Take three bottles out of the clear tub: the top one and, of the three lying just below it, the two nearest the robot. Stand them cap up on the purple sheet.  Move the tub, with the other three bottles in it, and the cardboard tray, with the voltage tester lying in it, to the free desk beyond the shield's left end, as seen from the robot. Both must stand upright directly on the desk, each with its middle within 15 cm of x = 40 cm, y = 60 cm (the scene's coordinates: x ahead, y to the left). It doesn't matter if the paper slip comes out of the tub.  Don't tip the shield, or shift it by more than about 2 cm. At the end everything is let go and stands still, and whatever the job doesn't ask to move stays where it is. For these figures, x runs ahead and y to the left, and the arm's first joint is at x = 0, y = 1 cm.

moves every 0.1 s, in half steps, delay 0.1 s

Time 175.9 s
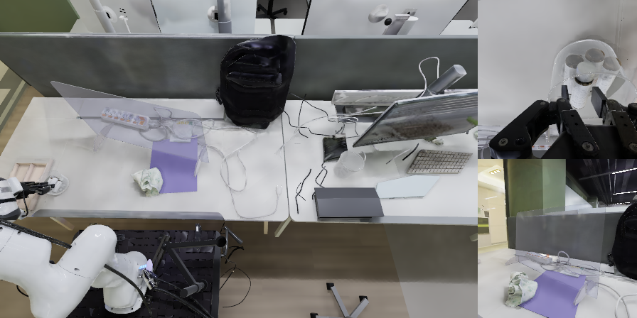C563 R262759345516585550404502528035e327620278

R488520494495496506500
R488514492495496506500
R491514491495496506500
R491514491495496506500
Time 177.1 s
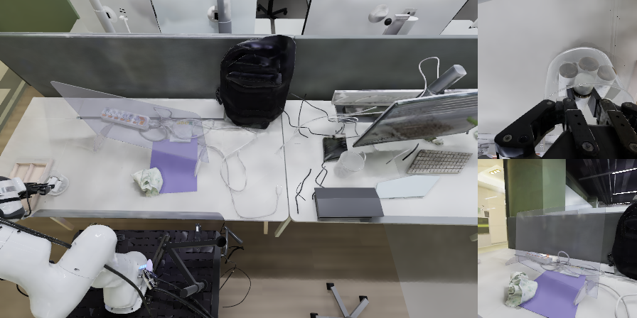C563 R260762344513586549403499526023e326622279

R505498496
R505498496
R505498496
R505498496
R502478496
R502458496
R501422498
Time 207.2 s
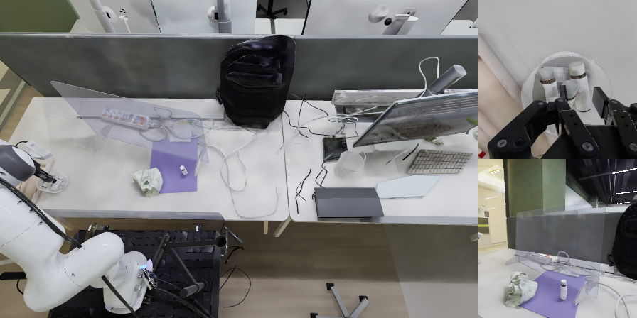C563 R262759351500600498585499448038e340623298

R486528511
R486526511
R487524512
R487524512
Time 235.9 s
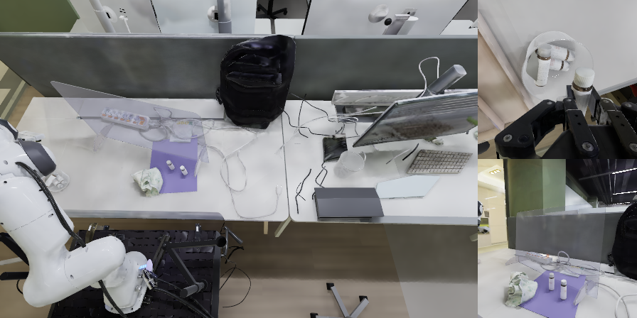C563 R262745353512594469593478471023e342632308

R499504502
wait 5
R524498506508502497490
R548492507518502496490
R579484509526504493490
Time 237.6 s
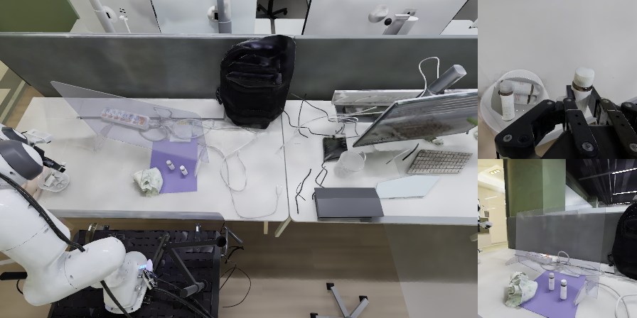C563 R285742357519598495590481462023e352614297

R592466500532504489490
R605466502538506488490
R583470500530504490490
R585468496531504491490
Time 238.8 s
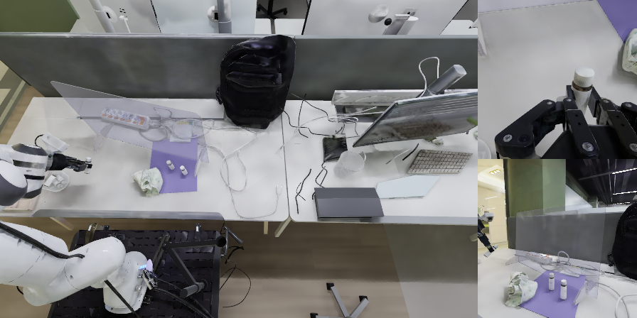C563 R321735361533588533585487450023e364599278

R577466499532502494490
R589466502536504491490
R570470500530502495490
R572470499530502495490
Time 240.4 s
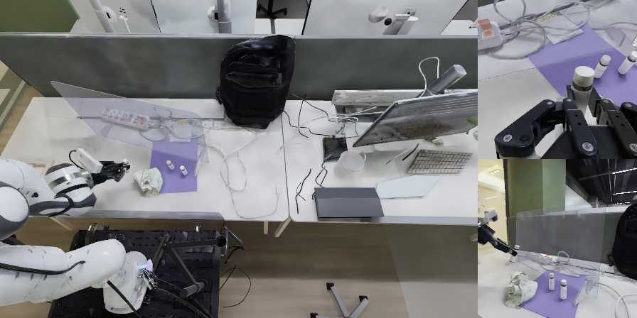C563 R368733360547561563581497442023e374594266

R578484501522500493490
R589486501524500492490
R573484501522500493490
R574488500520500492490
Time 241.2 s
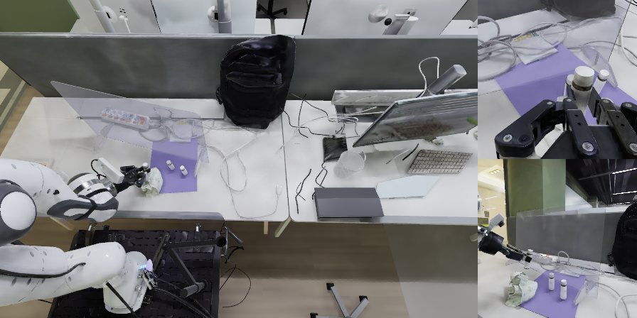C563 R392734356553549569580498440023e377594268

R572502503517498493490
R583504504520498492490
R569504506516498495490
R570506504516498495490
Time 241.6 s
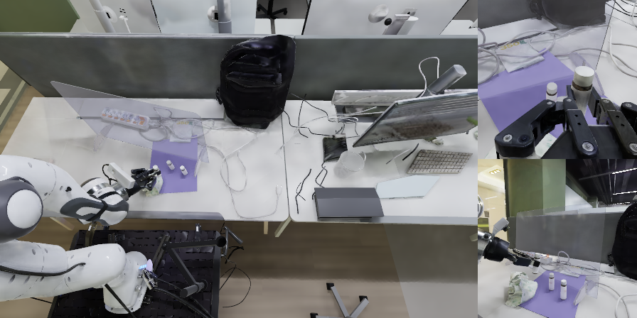C563 R404736354555544571580498439023e378595272

R572508505519496494490
R583508504520496492490
R564508506516496495490
R560522506515498497490
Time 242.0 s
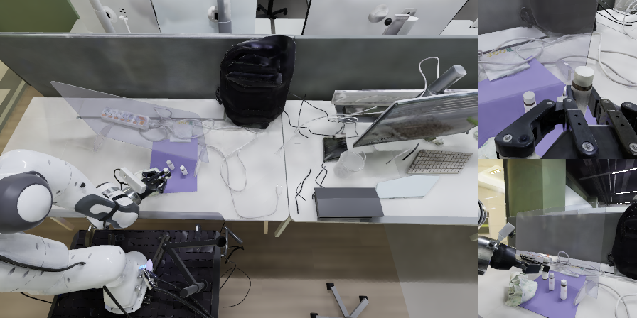C563 R416738353557538573579498439023e380597279

R557534507515496497490
R561542508515496497490
R552566508512494499490
R538584513511494501490
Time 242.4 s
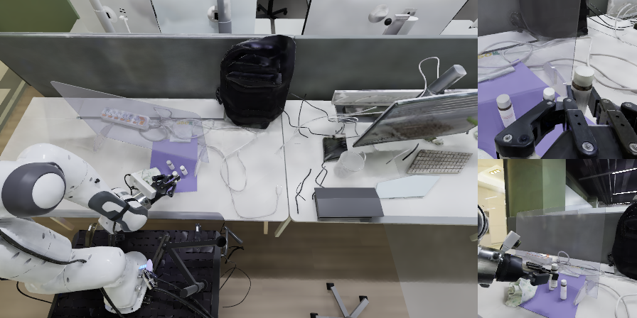C563 R425742350559533574578497438023e381602289

R522588518510494503490
R510586521508494502490
R502580523507494504490
R494566524509492505490
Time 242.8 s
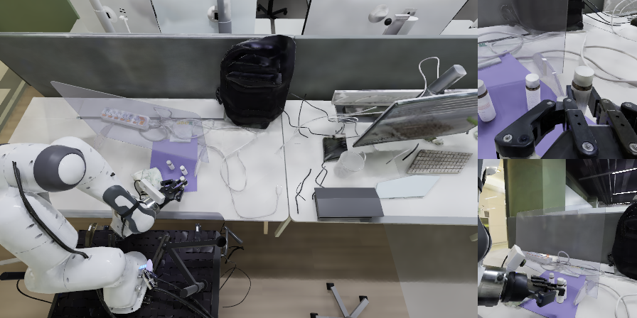C563 R431753348560531573578496437023e380612304

R487552525508494506490e478566561
R486542524508494506490e476554546
R483526525509494505490
R486518524510494503490
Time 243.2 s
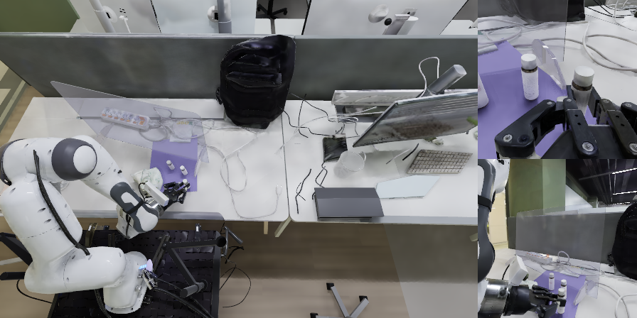C563 R432761349559532574579497438023e379621313

R489514521510496503490
R490512520510496503490
R490514520510496503490
R488514519510496503490e472530519
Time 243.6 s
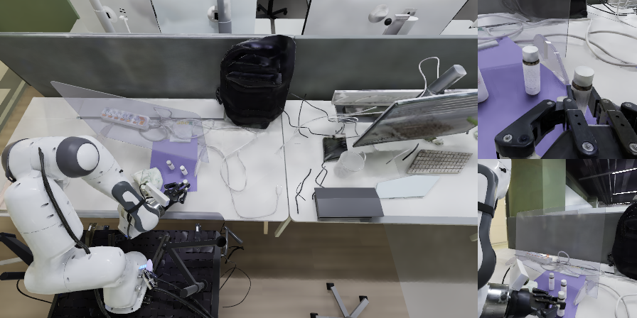C563 R432764349559532574579497439023e378624315

R486516518509496505490e469532520
R486516518509496505490
R486516518506496505490
R486516518506496505490
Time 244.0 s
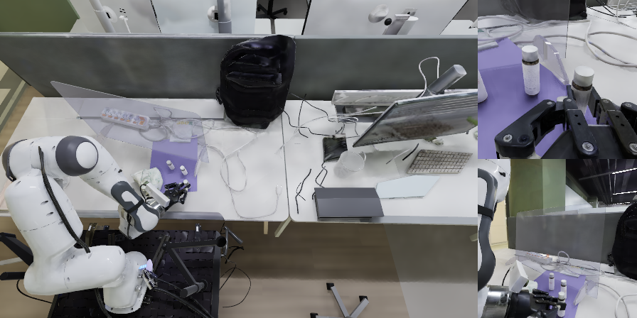C563 R432764349559530575579497439023e376626316

R486514518506496505490
R486514518506496505490
R486514518506496505490
R486514518506496505490
R486514518506496505490
R493508510504496506490
R499502502504496506490
R499502502504496506524
R497502501504496506524
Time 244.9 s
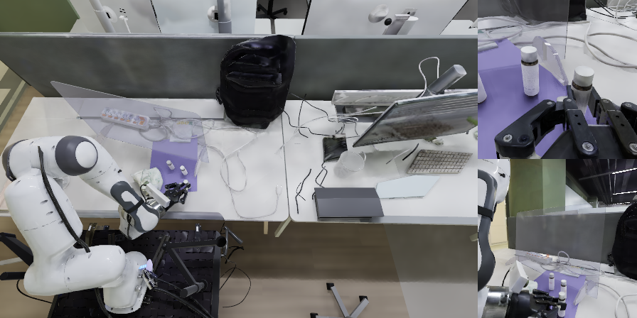C563 R432764349560530575579497438023e375627317

R491504504505496507524
R486504511505494507515
R483502512505494507505
R484502514505494507500
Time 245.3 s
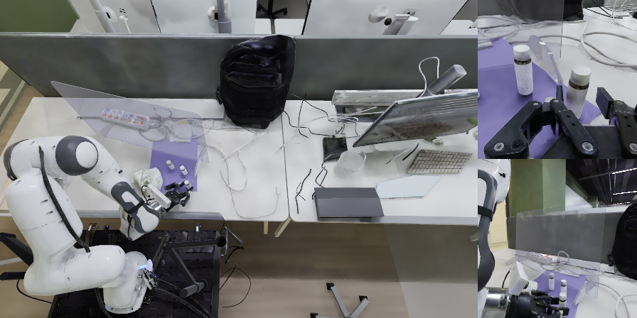C563 R434764348560530574578497438047e375627317

R485500512505494507500
R488500510504496505500
R494498508
R498496504
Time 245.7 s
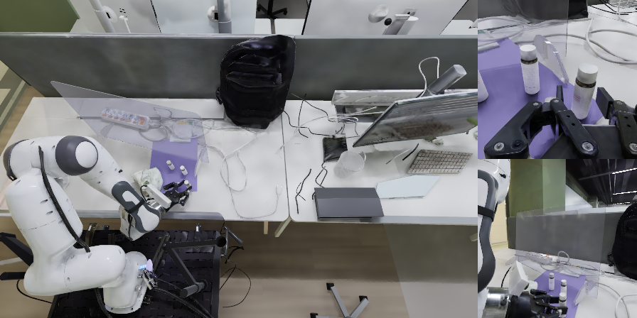C563 R432765349558531576580500439047e375627317

hold
hold
R499474502
R497448505
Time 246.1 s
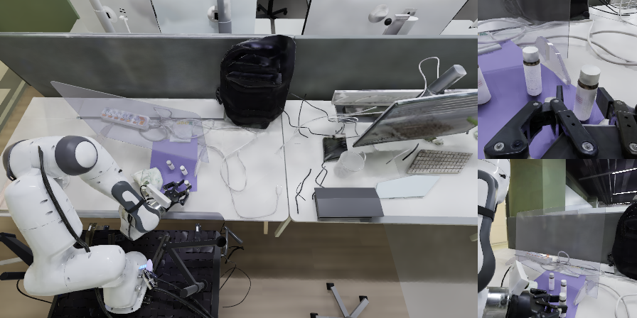C563 R431764350557530576580501440047e374626316

R492410512497502501500e502396407
R486376513495504502500e518354354
R478366518483512512500
R469364518473518522500
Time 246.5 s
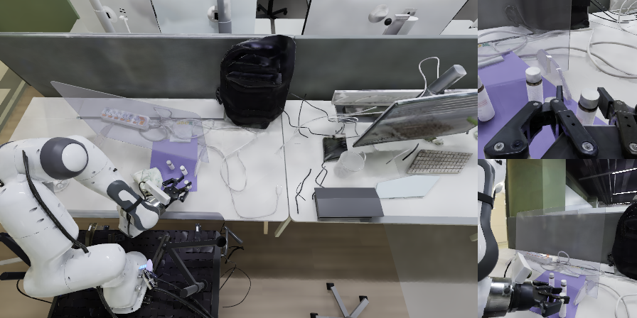C563 R432756352558530576579501439047e375618309

R466372519468522528500
R469376516466524532500
R472396511470520528524
R477418511475516523524
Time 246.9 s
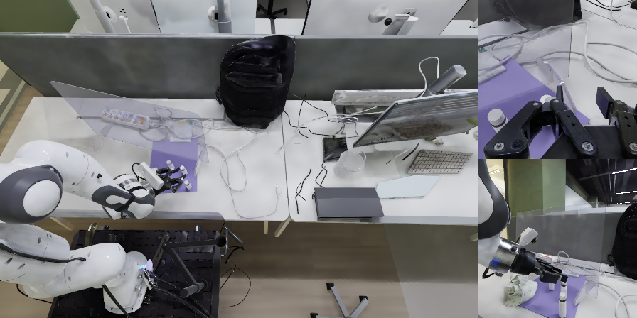C563 R429741356561547564572501431048e382599283

R485448503483508516521
R491472500488504510511
R495488497491500504500
R497496496492500503500
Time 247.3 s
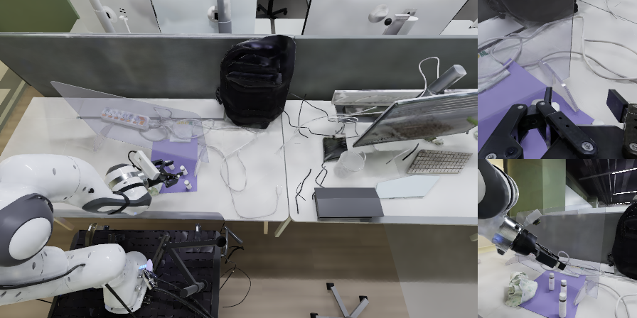C563 R427733358561555558568502427071e386594268

R497496496492500503500
R497496496494500504500
R498494499495500502500
R499492502
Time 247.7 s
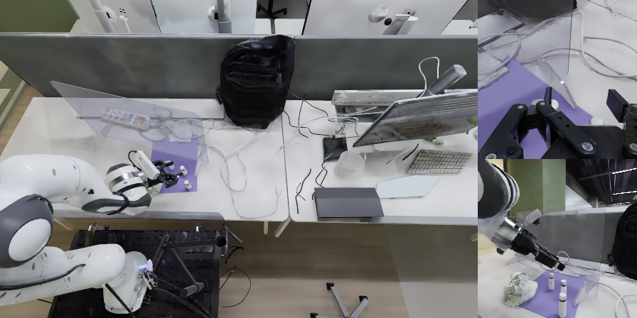C563 R426734357560556556568501427071e387594268

R499492502
R499496502
hold
hold
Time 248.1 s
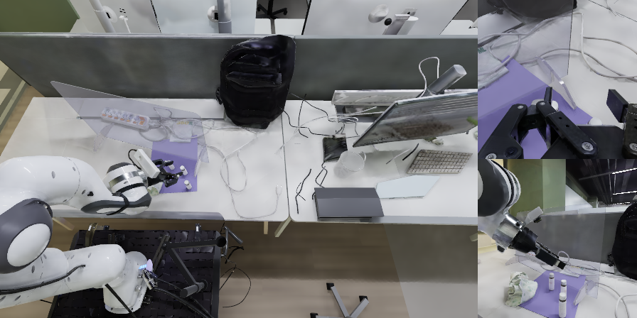C563 R427732357560557556568500427071e387594266

hold
hold
hold
hold
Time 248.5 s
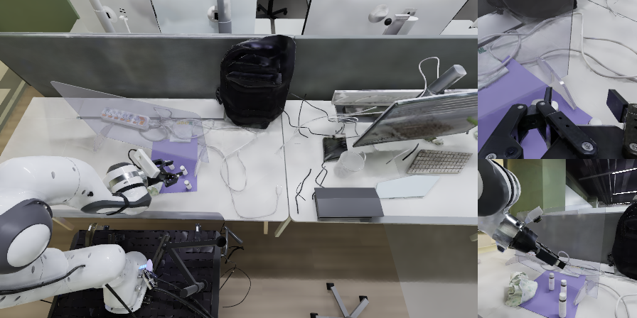C563 R427732357560557556568500427071e387594266

hold
hold
hold
hold
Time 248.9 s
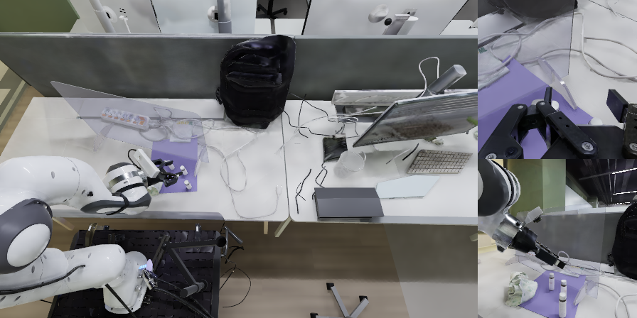C563 R426732357560557556568500427071e387594266

hold
hold
hold
hold
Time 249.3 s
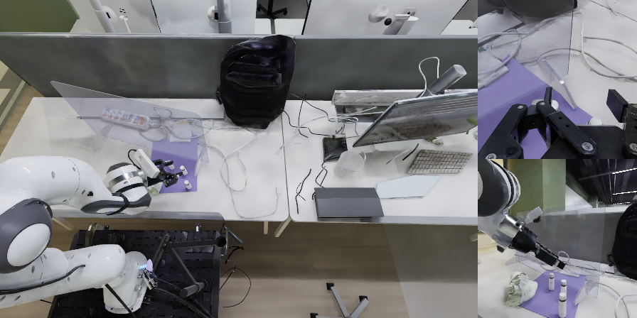C563 R426733357560557556568500427071e387594266

done
